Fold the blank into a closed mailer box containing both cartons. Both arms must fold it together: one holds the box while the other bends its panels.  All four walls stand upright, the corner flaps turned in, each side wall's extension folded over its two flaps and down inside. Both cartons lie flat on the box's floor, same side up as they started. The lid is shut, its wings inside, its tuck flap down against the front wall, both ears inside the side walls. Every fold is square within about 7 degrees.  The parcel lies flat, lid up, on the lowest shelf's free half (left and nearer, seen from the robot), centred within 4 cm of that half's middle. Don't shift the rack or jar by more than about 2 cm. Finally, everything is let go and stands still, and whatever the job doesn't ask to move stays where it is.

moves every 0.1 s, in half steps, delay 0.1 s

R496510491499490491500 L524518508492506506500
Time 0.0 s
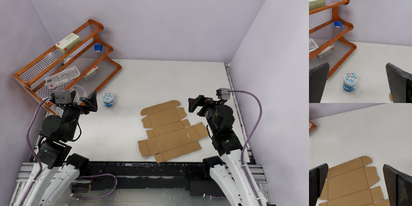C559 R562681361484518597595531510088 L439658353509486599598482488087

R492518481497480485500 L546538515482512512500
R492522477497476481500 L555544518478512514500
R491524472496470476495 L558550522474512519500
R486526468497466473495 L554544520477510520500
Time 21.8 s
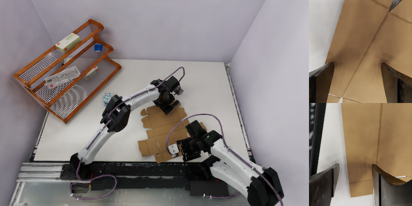C559 R555740318464593503469486594053 L526741381525594523567500426072

R495502511506498501500 L499504498
R494502509506498501500 L499504498
R495502511 L500506500
R495502511 L500504500
R495502511 L500506500
R495502511 L500506500
R495502511 L499506498
R497502509 L499506498
R497502509 L500506500
R497502509 L500504500
R495500511 L500504500
R495496511 L499504498
R494498513 L499506498
R494498516 L500506500
R495498518 L500506500
R492498520 L499504498
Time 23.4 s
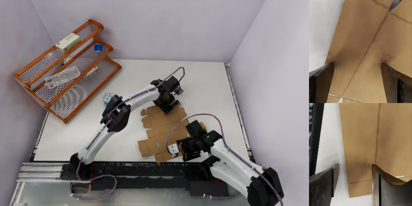C559 R555740318464593503469485594053 L526741381525594523567500426072

R491498523 L499504498
R491498525507498503500 L499506498
R488498529507498503500 L498504501
R487498530508498504500 L500506500
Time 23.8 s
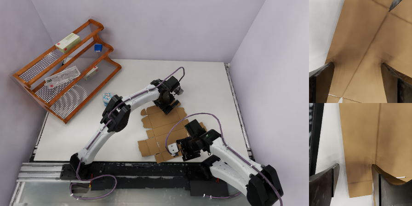C559 R555740318465594501470487594053 L526741381525594523567500426072

R487498530509496503500 L499504498
R487496530511496505500 L499504498
R487496530513496506500 L499506498
R487496530513496506500 L500506500
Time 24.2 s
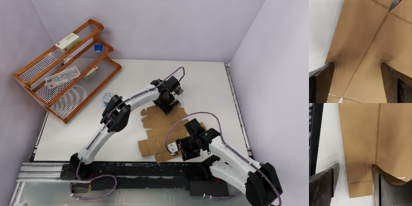C559 R555741318465594500470489595053 L526741381525594523567500426072

R488496529513496506500 L499504498
R488496529512496504500 L499506498
R488496529512496504500 L499506498
R488496529512496504500 L499506498
R488496529512496504500 L499506498
R488496529512496504500 L497506499
R488496529512496504500 L499506498
R488496529512496504500 L499506498
R488496529512496504500 L499506498
R488496529511496505500 L500504500
R488494532509496503500 L500504500
R488494532508496504500 L499506498
R486494533507496503500 L500504500
R486492533507496503500 L500506500
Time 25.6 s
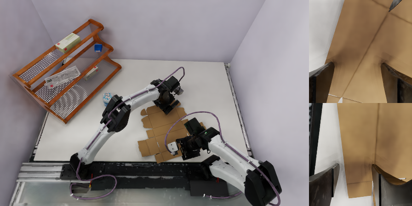C559 R555741319465594499470490595053 L526741381525594523567500426072

R486492533508496502500 L499506498
R486490533509496503500 L499504498
R487490535508498504500 L500506500
R486490533507498503500 L498506501
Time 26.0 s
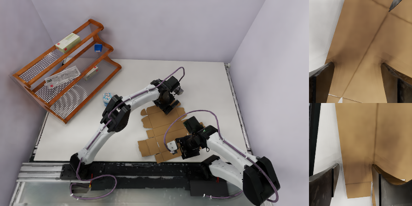C559 R555741319466594496469493595053 L526741381525594523567500426072

R486490533504498502500 L500506500
R487488530504496502500 L499506498
R488488529502496503500 L499506498
R491488525 L499504498
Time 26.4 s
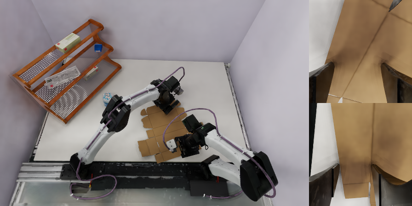C559 R554741320468594494469496595053 L526741381525594523567500426072

R491488523505498504500 L499506498
R492488520505498504500 L499504498
R492490517 L500504500
R491490518 L499506498
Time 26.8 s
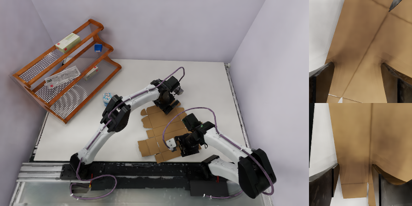C559 R554741321468594492469497595053 L526741381525594523567500426072

R491488518505500504500 L499504498
R493490514 L499506498
R492490513507500503500 L498506501
R492492513507500503500 L499506498
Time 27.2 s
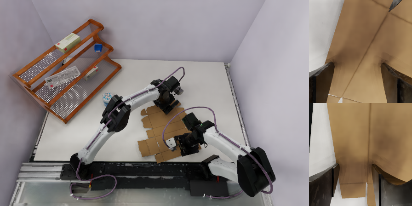C559 R554741322468594492468498595053 L526741381525594523567500426072

R492492513507500503500 L500506500
R493492512507500503500 L499506498
R493492512507500503500 L499506498
R493492512 L499506498
R493492512 L499506498
R493494512 L499506498
R493496512 L499506498
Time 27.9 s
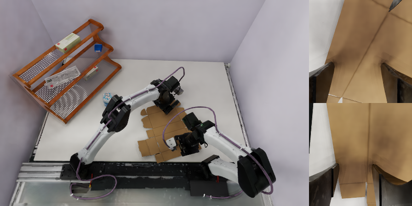C559 R554740322468594492468497595053 L526741381525594523567500426072

R495496511 L499506498
R495498511 L497504499
R495498511 L499506498
R495498511 L497506499
R496498508 L499506498
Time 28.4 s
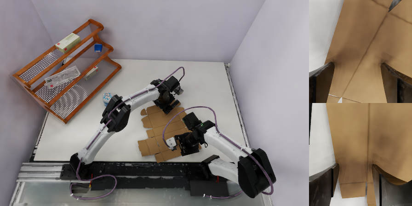C559 R554740322468594493469496595054 L526741381525594523567500426072

R496500508 L499504498
R496500508 L498506497
R498500504 L498506497
L497506495
L497506492
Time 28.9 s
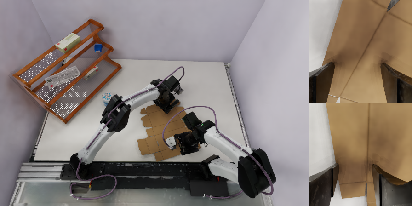C559 R553740323467594495469494595054 L526741382525594524567501426072

L496506491
R502502496 L496506491
R502502496 L496506491
R502502496 L496506491
R501502494 L496506491
R501502494 L496506491
R502502496 L496506491
R504498495500498500500 L496508491
R504496492506498501500 L496512491
R507494488508498502500 L496514491
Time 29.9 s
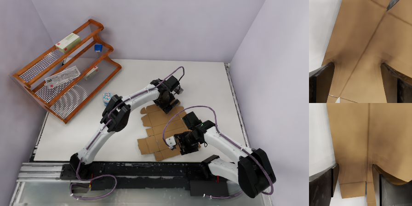C559 R553740324466594495469494595054 L526741382525594524567501426071

R508492487511500502500 L496518491
R510502486508500502500 L496520491
R510514486504500499500 L496524491
R511520483503500498500 L496524491
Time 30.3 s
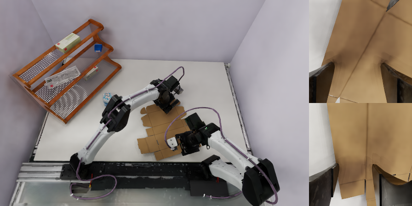C559 R553736324463593502469486594054 L526741382525593525567501426071

R511524483 L496524491
R511524483 L496524491
R511524483 L496524491
R511526483495502496500 L497522492
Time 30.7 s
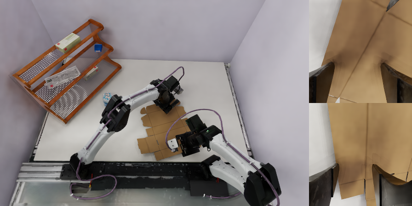C559 R553736324462592505469482593054 L526741382526593525567501426071

R511528483495502496500 L496522491
R511530483495502496500 L496522491
R512528485494502494500 L496522491
R512528485494502494500 L496524491
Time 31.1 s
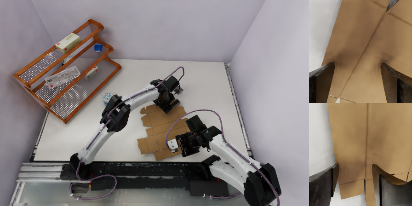C559 R553737324462592505469482593054 L526741382526593525567501426071

R511528483494502494500 L496522491
R512528485494502494500 L496524491
R512526485494502494500 L496522491
R512524485494502494500 L496522491
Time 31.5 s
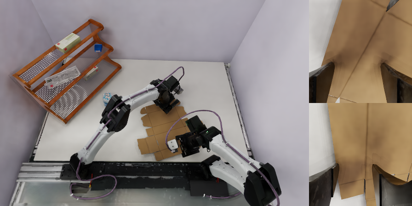C559 R553738324462592505469482593054 L526741382526593525567501426071

R512524485494502494500 L496522491
R512524485494502494500 L496522491
R510520486494502494500 L496522491
R510514486494502494500 L496522491
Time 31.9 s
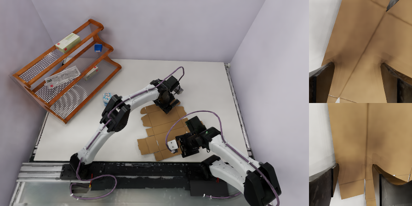C559 R553739323461592505469481593054 L526741382526593525567501426071

R510510486494502494500 L496524491
R510508486494502494500 L496522491
R510508486495502496500 L496522491
R510508486495502496500 L496522491
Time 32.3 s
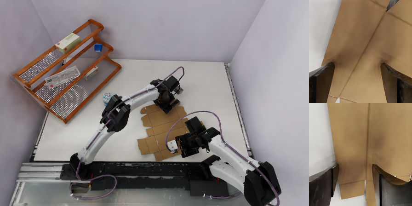C559 R553740323462592506469481593054 L526741382526593525567501426071

R510508486495502496500 L496524491
R510508486494502494500 L496524491
R510508486492502496500 L496522491
R508506487492502496500 L496522491
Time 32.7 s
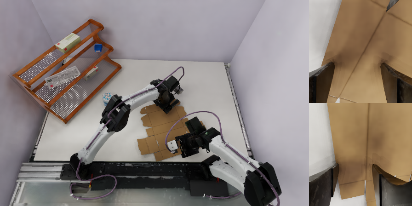C559 R553740323462592506469481593054 L526741382526593525567501426071

R508506487493502497500 L496522491
R507504488495502496500 L496524491
R507504488 L496524491
R508506487493500497500 L496524491
R507506488493500497500 L496522491
R507504488 L496522491
